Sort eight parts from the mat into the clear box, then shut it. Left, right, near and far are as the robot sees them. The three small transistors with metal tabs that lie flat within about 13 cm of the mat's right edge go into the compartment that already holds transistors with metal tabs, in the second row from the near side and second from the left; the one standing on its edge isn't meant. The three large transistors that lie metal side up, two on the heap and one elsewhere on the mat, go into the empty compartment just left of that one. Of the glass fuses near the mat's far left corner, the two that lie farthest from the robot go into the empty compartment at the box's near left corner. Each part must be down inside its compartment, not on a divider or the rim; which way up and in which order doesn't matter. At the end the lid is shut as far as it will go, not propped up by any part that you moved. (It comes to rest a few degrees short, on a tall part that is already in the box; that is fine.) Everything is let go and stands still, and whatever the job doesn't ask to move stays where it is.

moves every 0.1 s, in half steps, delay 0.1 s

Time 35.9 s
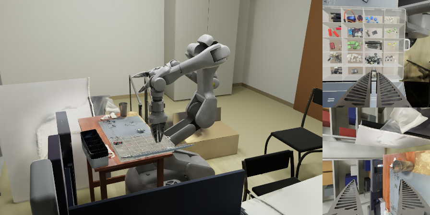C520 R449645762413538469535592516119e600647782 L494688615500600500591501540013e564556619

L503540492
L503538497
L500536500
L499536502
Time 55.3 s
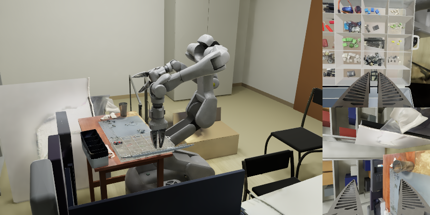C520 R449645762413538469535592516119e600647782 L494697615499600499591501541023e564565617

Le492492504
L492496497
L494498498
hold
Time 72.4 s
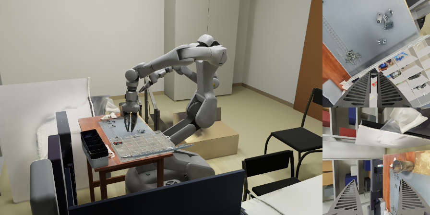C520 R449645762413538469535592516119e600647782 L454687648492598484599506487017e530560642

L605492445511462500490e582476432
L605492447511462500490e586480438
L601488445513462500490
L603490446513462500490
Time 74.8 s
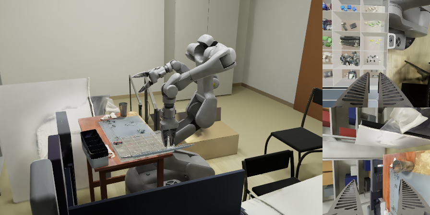C520 R449645762413538469535592516119e600647782 L509699621499600499591501541024e576561615

hold
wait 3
L502468501
L501434498
L485408476497508503500
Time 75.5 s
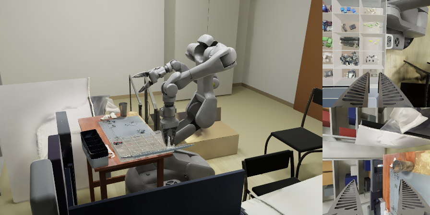C520 R449645762413538469535592516119e600647782 L509695622500600500591500541024e577560615

L480398456494514506500
L469408433490526509509
L462420416488534510509e526464510
L464430410488536510513e517464512
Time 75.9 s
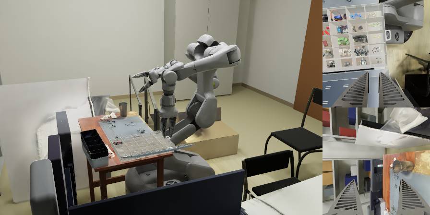C520 R449645762413538469535592516119e600647782 L507678612497600496596504528029e585555616

L456420403485538512509
L462426405486538510511
L468434406486538510508
L474442401486538510512
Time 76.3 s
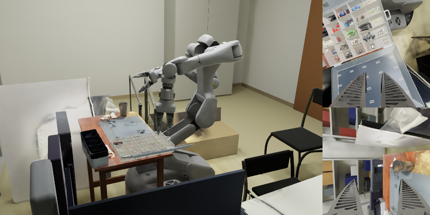C520 R449645762413538469535592516119e600647782 L500665593488599488599512500042e587550618

L477452400488538510509e487484506
L488474393487540508512e480492503
L499488387485540507508
L512520398487538506511
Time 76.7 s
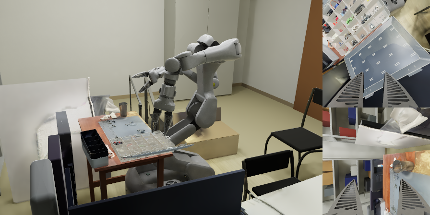C520 R449645762413538469535592516119e600647782 L496656572476596483594518470056e585549618

L516536408490536505508
L511546440496520501505
L506552466499508497500
L495554479
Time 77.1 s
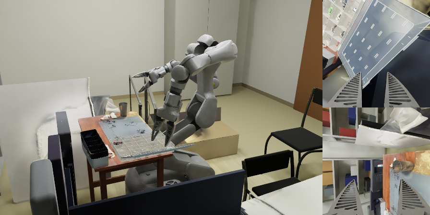C520 R449645762413538469535592516119e600647782 L497661555469593482585519451064e577551618

L494556487
L491556488
L490556488
L495536492
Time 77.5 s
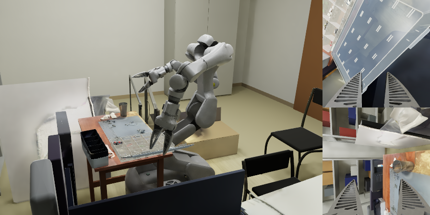C520 R449645762413538469535592516119e600647782 L494671553469593483585519450064e570555618

L502516494
L499504496
L499502497
hold
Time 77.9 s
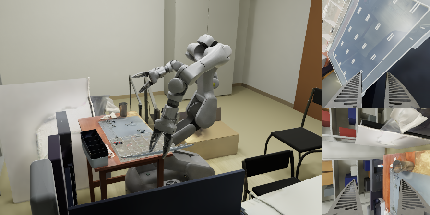C520 R449645762413538469535592516119e600647782 L494674552470594483585518450064e567557618

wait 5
L494490517
L486478531501504498500
L479456539500508500494
L481442540500512500494
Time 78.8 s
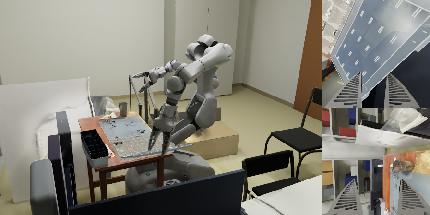C520 R449645762413538469535592516119e600647782 L493672555471594482584517449063e569555618

L476430555502516501490
L471426568503518499494
L465426583501522498491
L463428595501524498493e525472507
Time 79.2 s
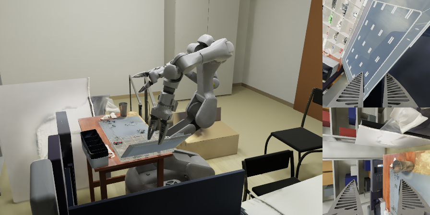C520 R449645762413538469535592516119e600647782 L490659564472594484579513440053e572549620

L463436608503526499491e528476506
L474452607501524498495
L480460601495522496493
L475462604495522496495
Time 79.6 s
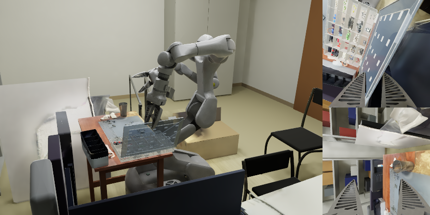C520 R449645762413538469535592516119e600647782 L484648584471595488568512428041e576543622

L478476603492526493494
L479488599488528491500
L484504603485526488500e476484515
L488518604481524487500e464486517
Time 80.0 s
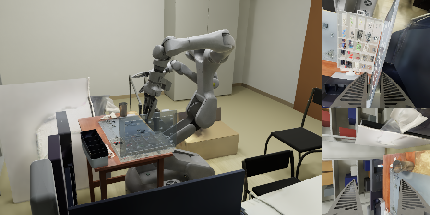C520 R449645762413538469535592516119e600647782 L479644605474596487555503416034e574538625

L495544602480518484500
L493550600476514483500
L493558595475512482506
L494566592475510482506
